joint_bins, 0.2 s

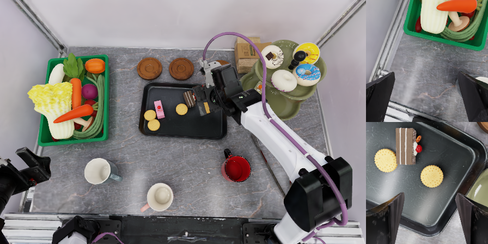R joints 25 116 91 -30 1 0, 448 -96 93, 52 25 -82, 42 -91 -1, 78. L joints 40 42 52 -49 15 13, 195 420 222, 73 28 -62, 35 -94 0, 92. Camera 150 2 766, 31 0 -95, 2 -100 0

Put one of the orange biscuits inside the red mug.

128 129 128 129 128 128 213 128 128 128 128 128 128 254
